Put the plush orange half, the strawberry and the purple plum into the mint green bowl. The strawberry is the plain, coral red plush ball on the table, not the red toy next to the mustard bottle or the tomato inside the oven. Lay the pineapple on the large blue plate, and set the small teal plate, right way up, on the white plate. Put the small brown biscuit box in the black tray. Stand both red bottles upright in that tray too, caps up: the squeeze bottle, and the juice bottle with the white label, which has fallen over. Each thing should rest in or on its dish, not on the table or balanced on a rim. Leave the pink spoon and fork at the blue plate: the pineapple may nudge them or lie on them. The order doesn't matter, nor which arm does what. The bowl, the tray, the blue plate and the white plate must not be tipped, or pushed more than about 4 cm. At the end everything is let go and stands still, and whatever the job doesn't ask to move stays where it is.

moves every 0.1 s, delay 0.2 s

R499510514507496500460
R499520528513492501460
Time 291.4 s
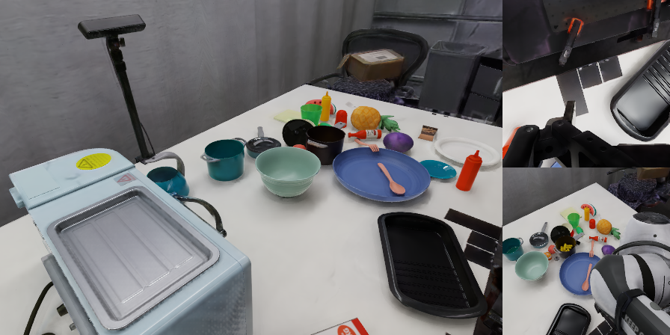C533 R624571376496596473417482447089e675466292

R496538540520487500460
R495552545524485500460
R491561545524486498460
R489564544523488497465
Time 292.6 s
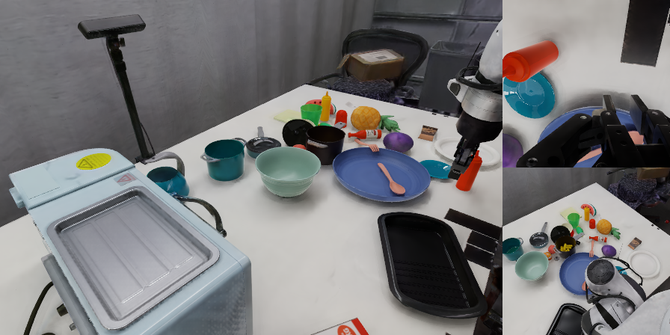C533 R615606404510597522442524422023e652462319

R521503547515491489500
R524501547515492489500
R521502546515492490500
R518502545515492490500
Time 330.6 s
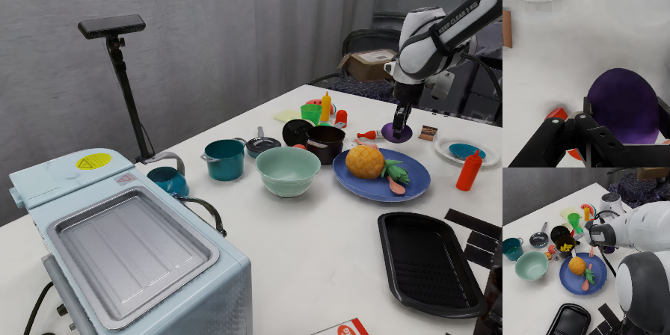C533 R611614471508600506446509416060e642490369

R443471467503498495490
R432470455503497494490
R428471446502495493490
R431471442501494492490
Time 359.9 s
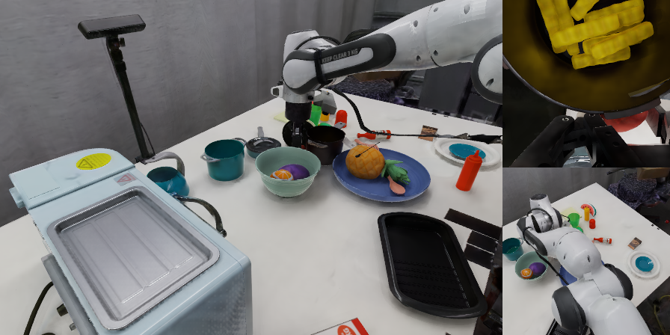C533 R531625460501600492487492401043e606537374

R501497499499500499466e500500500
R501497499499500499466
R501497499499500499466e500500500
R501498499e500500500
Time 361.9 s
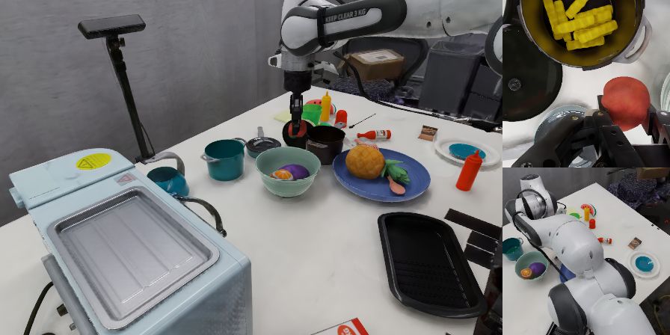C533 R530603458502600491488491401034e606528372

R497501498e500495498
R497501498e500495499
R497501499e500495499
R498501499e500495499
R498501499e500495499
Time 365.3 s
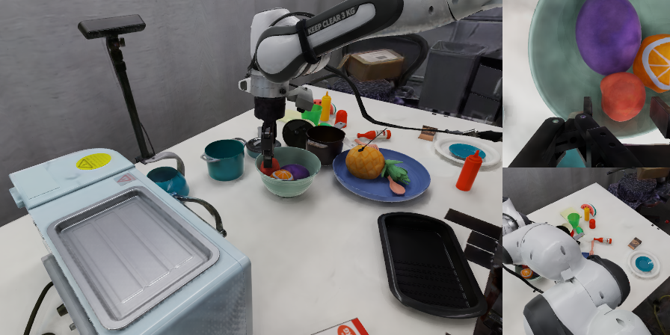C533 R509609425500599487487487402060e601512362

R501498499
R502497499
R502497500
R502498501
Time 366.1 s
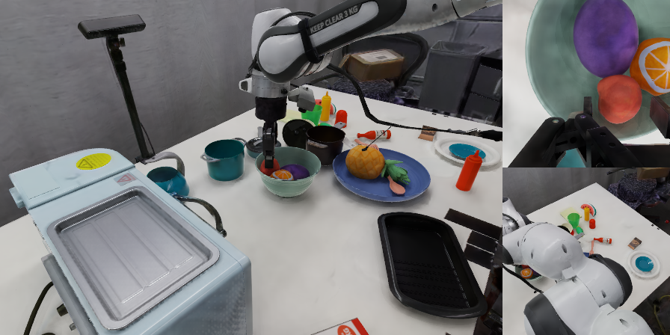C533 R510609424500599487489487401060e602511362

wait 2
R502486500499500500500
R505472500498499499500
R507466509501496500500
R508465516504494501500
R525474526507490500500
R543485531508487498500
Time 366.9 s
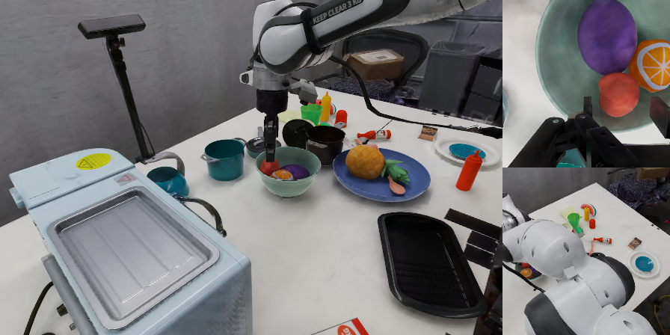C533 R510603426499599488491488401060e603508362

R565495536508483496521
R580501539508481495521
R589503538508479494518
R592502536508479493509
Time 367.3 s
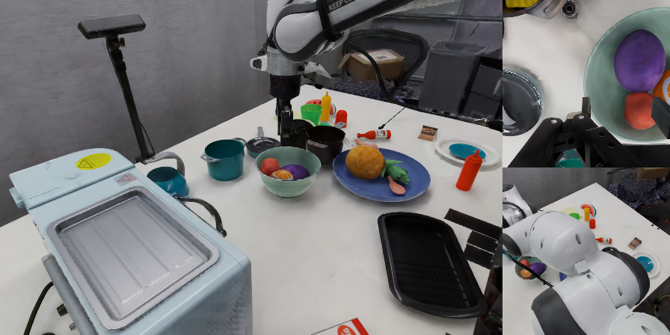C533 R519598435501600496503496400063e608503362

R592501533508479492500
R591500532507479492500
R589500532507478492500
R588500533507478492500
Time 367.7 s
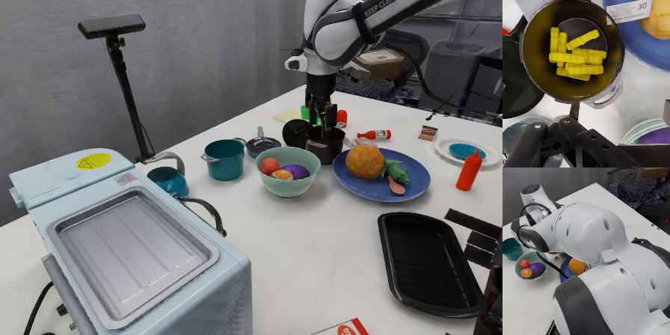C533 R545600449507600505524503403081e618495363

R588501534506479491500
R587501534506479491500
R585502535505479491500
R584503536505479491500
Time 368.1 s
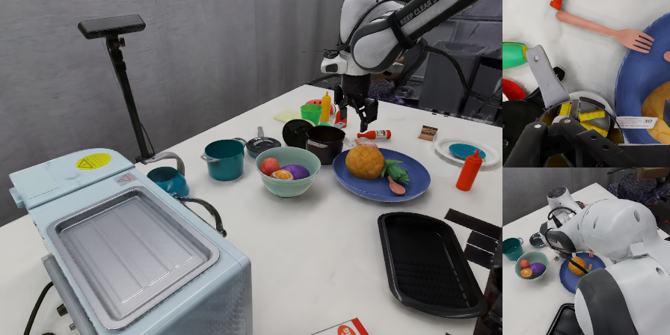C533 R575602462515598515548507413081e628489363

R584503537505480490500
R583504538505480490500
R582502539504480489500
R582500541504481489500
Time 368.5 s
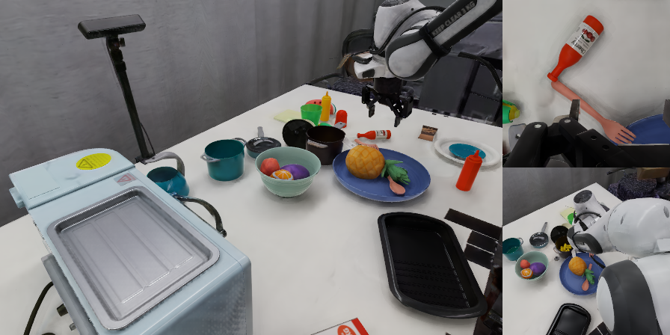C533 R601604473520595524567505426081e636487364

R577500540504483490500
R571502539503484490500
R560505534502488492500e510513513
R550507530502491493500e507514514
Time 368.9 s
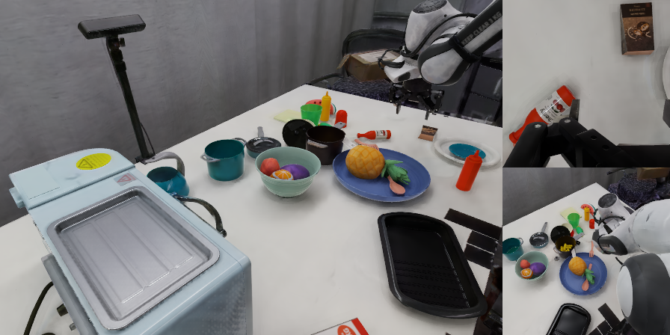C533 R624604483525592531579499439081e642487366

R534507523501497496500
R521506518501501498500
R510504516
R504502515
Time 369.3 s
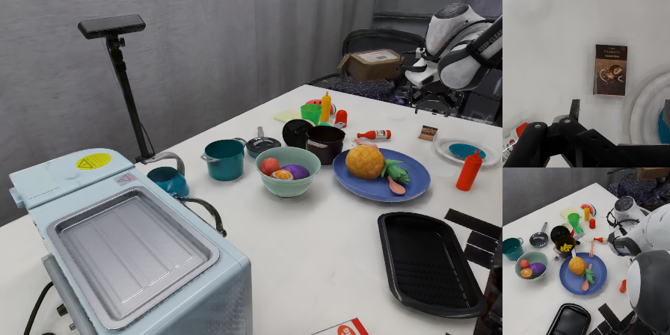C533 R642605488528589535585494448081e646488368

R502501515
R502501515
R502501515
R502501514
R502501513
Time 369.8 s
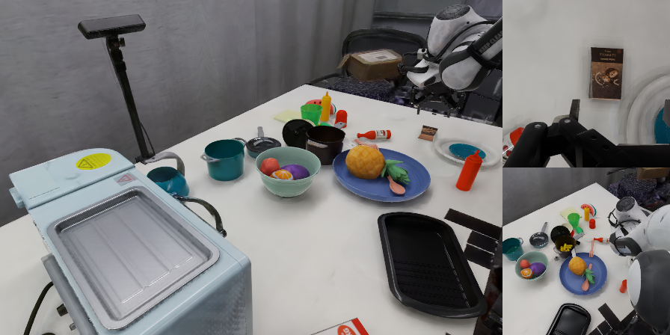C533 R644606489529589534585493447081e647489369

R501501509
R500500505
hold
R498499499
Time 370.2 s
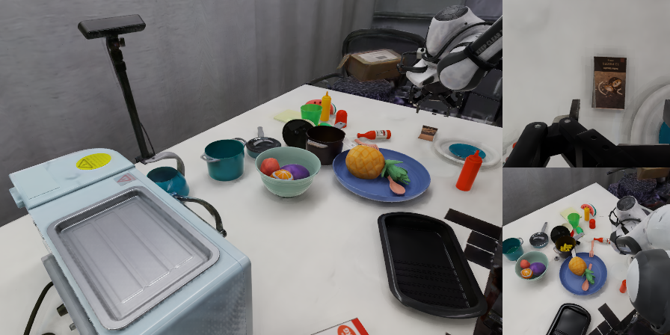C533 R645606492529589535584494447081e647491370

R498499497
R499499497
R500499497
R501499497
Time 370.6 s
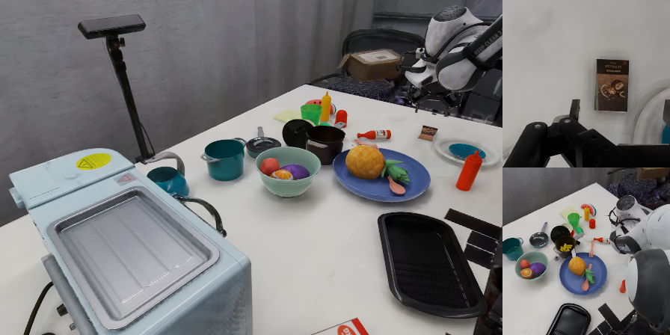C533 R644606493529589536584494447081e646491371

R501499497
R501499497
R500499497
R500499498
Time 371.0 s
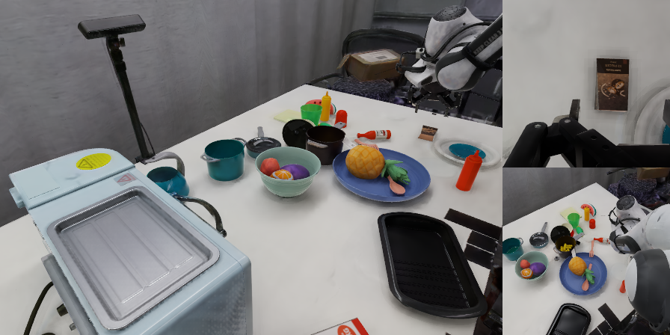C533 R644606493529589536584494446081e646491371

R500499498
R500499498
R500499498
R500499498
R500499498
R500499498
R501504501
R503509504501501501500
R505514507
R506519510501502501500
R505523512
R504524516
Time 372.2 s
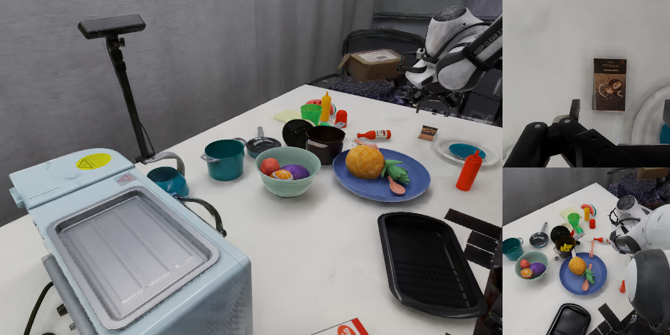C533 R645607493530589535584493446081e646491371

R504525519
R503525521
R504526521503500502500
R504526521503500502500
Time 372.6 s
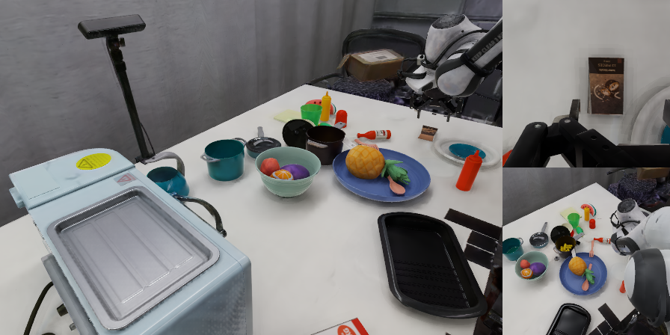C533 R647612493531589533583492445081e646494373

R504526521503500502500
R504526521503500502500
R504526521503500502500
R505526521503500502500
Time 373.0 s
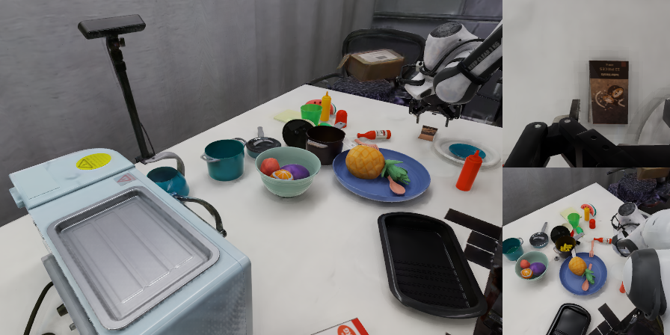C533 R649617495531589533583492445081e646498376

R503525519503500502500
R502523516504501503500
R500519511503500502500
R499515505502500501500
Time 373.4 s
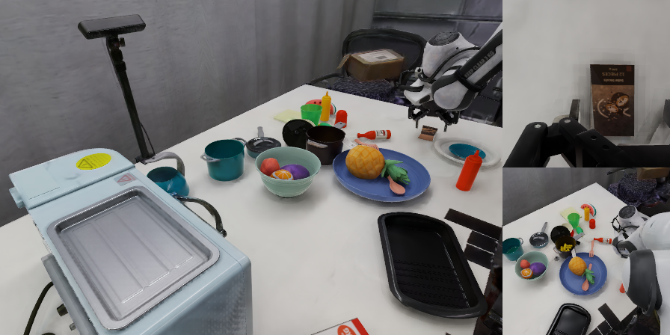C533 R650623497531589533583492444081e646502379

R498511506
R498508507
R498507507
R498507507
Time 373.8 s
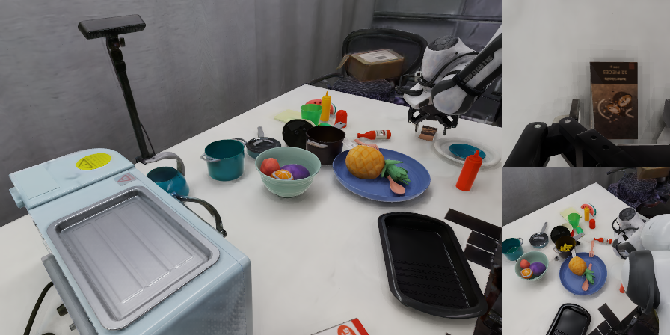C533 R651625496531589532582492444081e646504380

R498507507
R498507507
R500505507
R501503506
R501500504
R501499503
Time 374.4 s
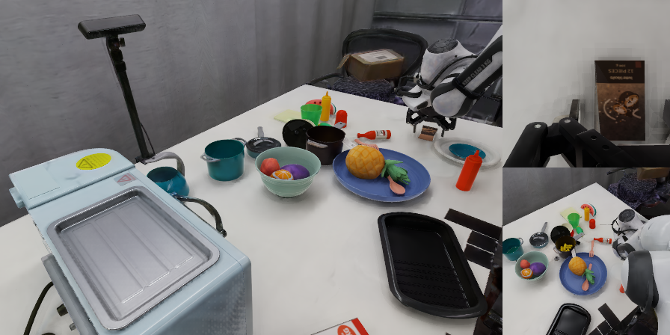C533 R650627497530589534582494444081e646505380

R501498501
hold
hold
hold
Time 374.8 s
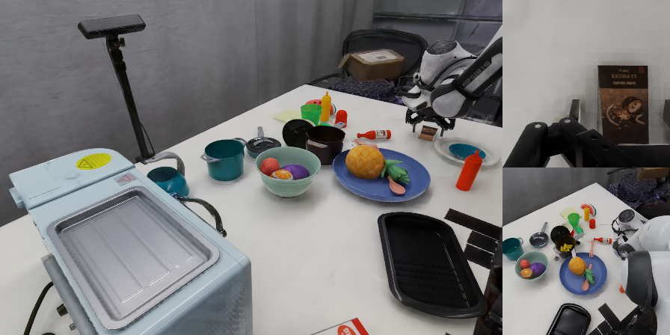C533 R650627499530589535583494444081e646506381

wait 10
R499500498
R499500498500500500460
R499500498500500500460
R499500498500500500460
R499499499500500500460
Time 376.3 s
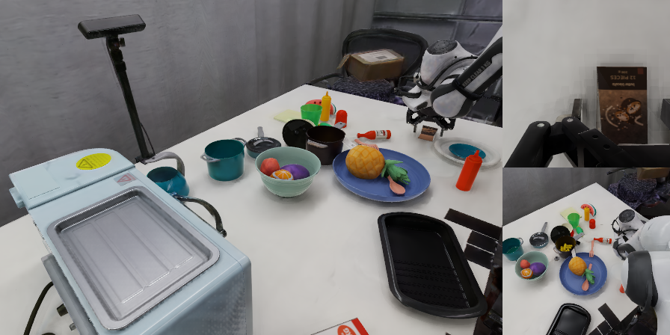C533 R650627499530589535583494444073e646506381

R499499499500500500460
R499499499500500500460
R499499499500500500460
R499499499500500500460
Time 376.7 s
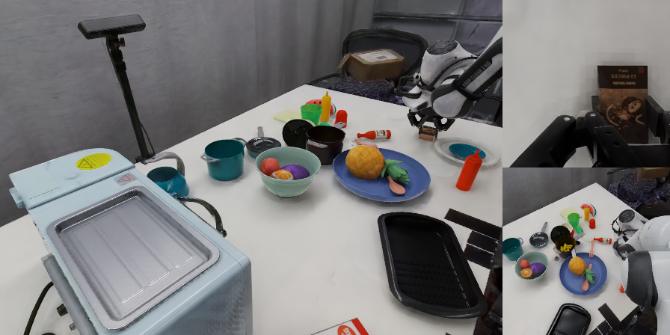C533 R650627498530589535583493444046e646506381

R499499499500500500460
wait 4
R498492496
R497486492499501500490
R495478489
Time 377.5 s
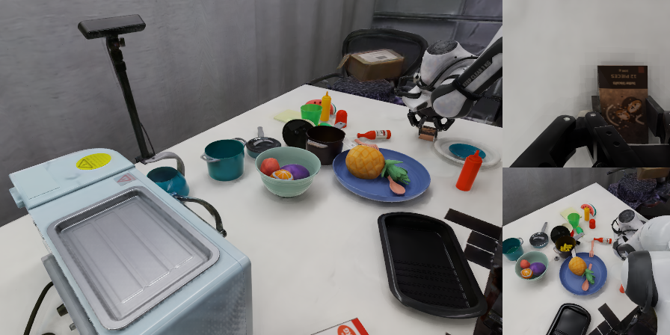C533 R650627498530589534583493444046e646506380

R493474487
R493472486
R493473485
R494477488
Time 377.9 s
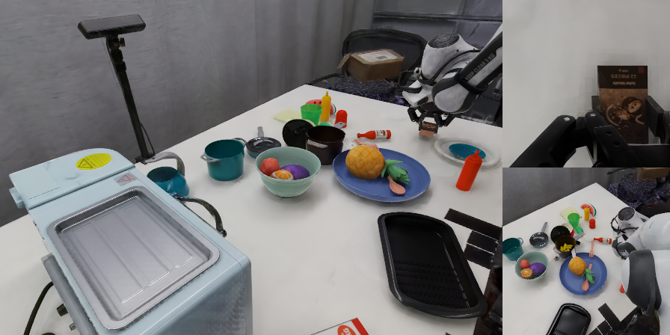C533 R648621497530589535583494444045e646502378

R495482491499500500490
R497490493
R500496495
R501500496
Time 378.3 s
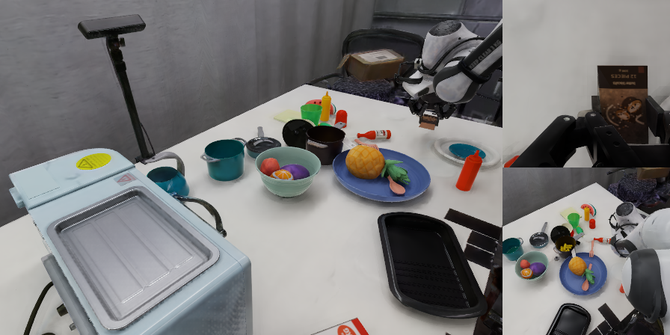C533 R646614494530589536583494444045e646496375

R502501498
hold
hold
hold
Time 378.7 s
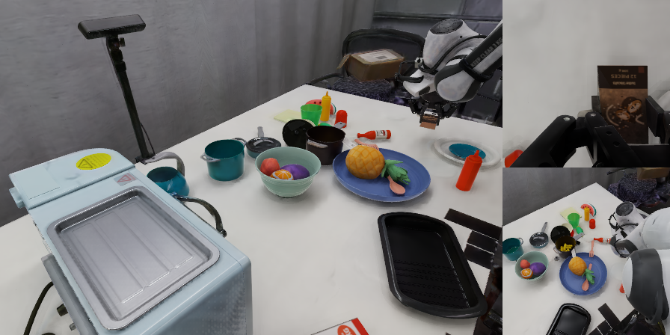C533 R645614493530589535583494445045e645495373

R498495495500500499490
R494490491502500499490
R486487470502499497490
R480485450502498495490
R476485428501498493490
R475484414500498492490
R474483407500498493490
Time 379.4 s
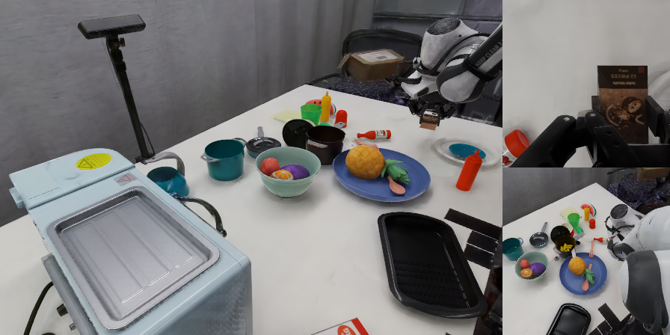C533 R641611486533587536583491445045e643490369

R475482405500498494490
R473481407500498496490
R471482409501498497490
R468484411500497500490
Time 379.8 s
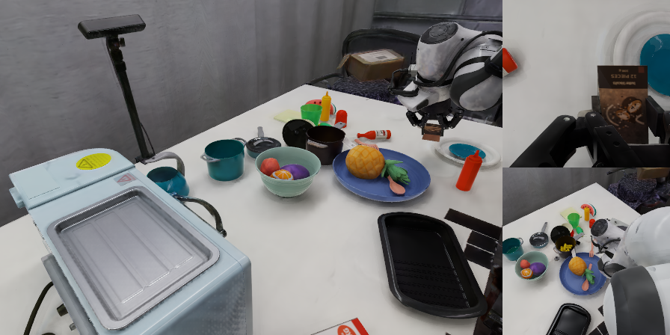C533 R633609464538585536584485448045e638480357

R464486412500497502490
R457488415499495505490
R452489418499494508490
R451491420499493509490
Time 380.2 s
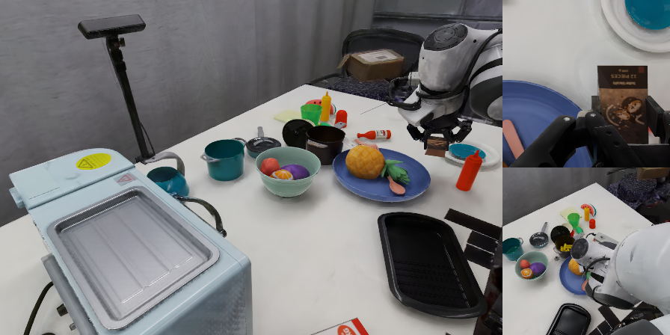C533 R620606434537586536586484451045e639469340

R451493420499493511490
R453497420499493511490
R456500420499493510490
R460503419499494508490
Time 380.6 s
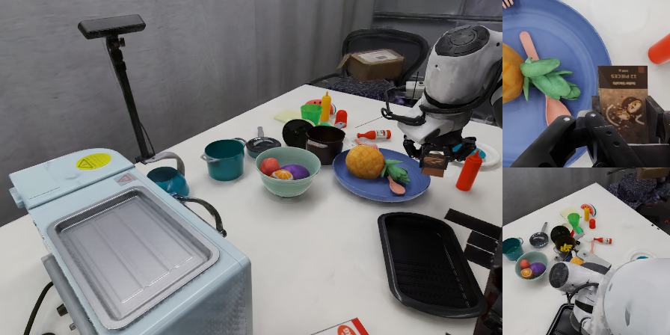C533 R605605410528588538590489459045e642465326

R462506419499494507490
R465510420499494505490
R468513420500494504490
R469515424500494503490
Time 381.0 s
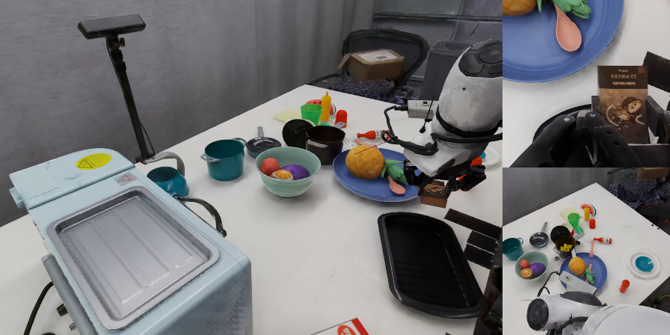C533 R595607388522590539593492465045e644463317

R470516428500493502490
R471515439500493502490
R472516447500493502490
R475518461499495502490
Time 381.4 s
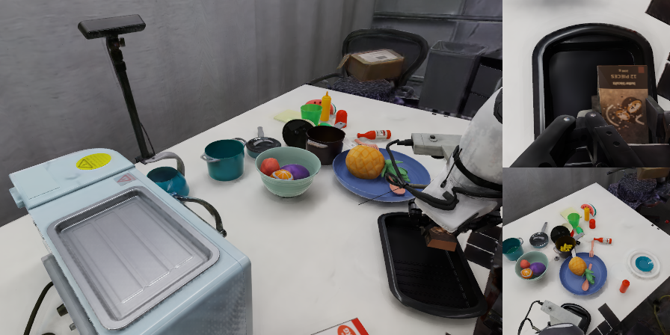C533 R587612361516590541597494475045e643462311

R477521472499496502490
R482524485499497501490
R483526493
R484524497
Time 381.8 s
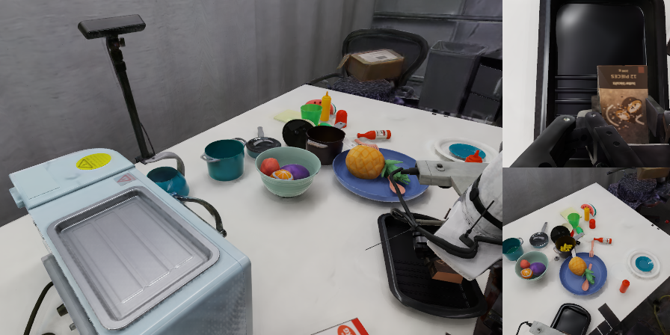C533 R583617349513589543598495481045e640463311

R485521499497500500490
R486516501497501500490
R487512503497501500490
R487508504498501501516
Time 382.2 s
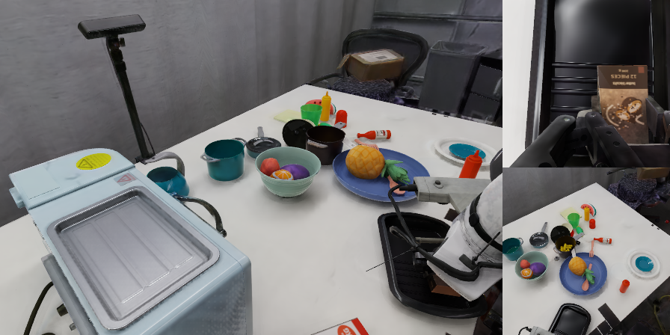C533 R583622346513589543598494482045e634464315

R488506505498501501516
R488505505499501501516
R488504505499501501509
R488504505
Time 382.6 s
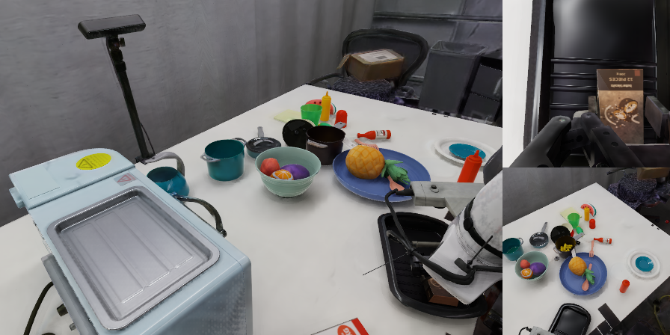C533 R583623346514590542598493482052e632465317

R490504505
R493504503
R497503501
hold
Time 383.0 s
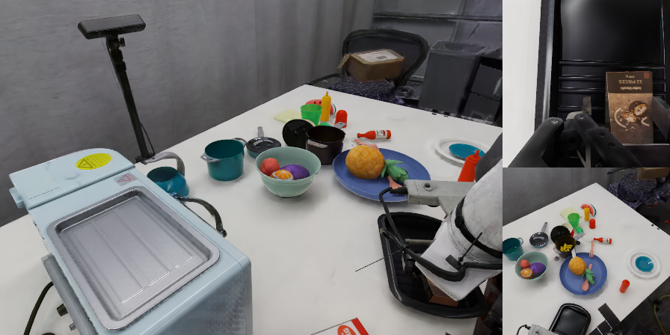C533 R581624347514590542598494482061e631466318

hold
hold
hold
hold
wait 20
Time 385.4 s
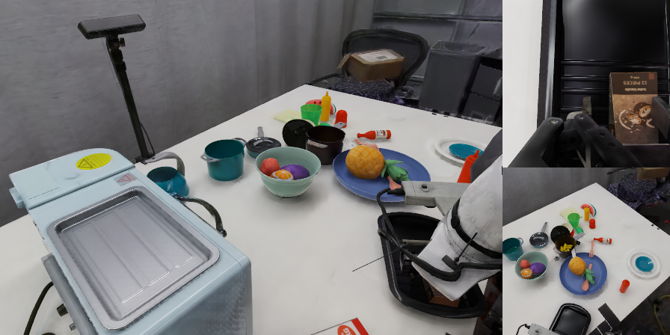C533 R580625347514590541598494481061e630466319

hold
R501489496499500499500
R504478492499500497500
R501470494499501498500
R497464500500501499500
R499467519499506499500
R501474534497511499500
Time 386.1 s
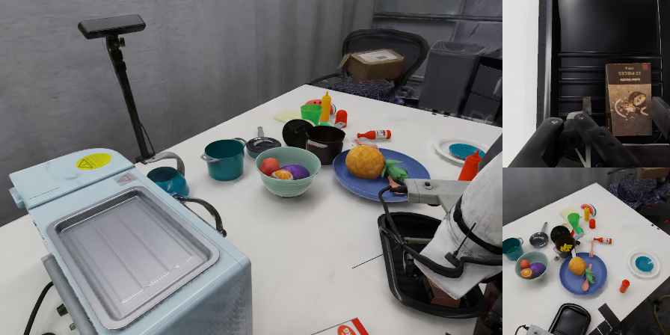C533 R580621344515591538598493479061e633465316

R503481556494521499500
R502485575491528499500
R500487587490532497520
R497490591490533496520
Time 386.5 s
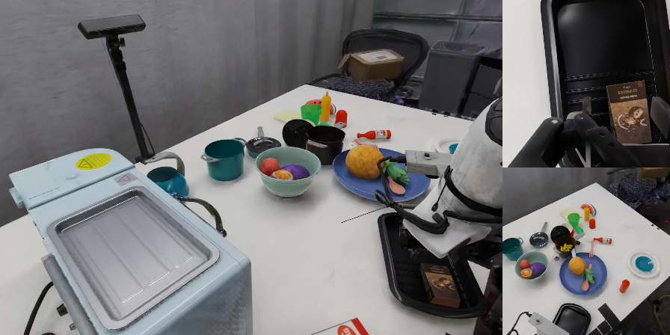C533 R580614353518592534594495465061e639463312

R498492591491530493516
R499493590493526491507
R504491593495519488500
R509488595497514485500
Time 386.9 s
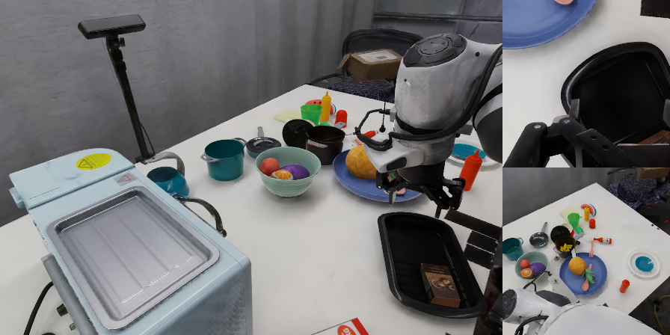C533 R581608376527594523579493439081e637464319

R513485594498511484500
R517483595499509483500
R518485595501509484500
R519488595501510486500
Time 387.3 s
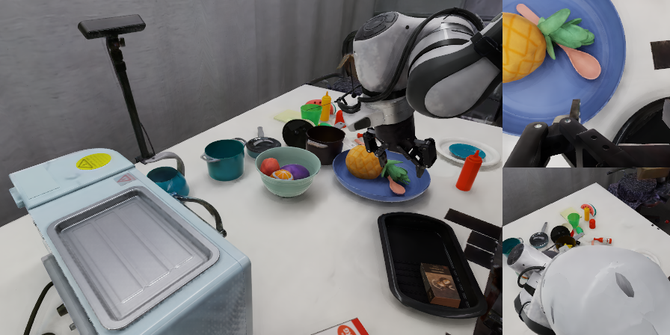C533 R585601405542589517563485424080e630469333

R516495593502513490500
R513501592503516494500
R511509593504517498500
R510514593504519500500
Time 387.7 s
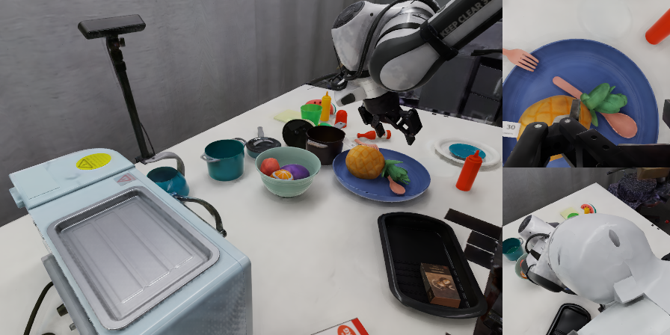C533 R590595431552584516551484415080e625477345

R510520593505520503500
R509524591505522505500
R508527587504521505500
R507528583503519505500
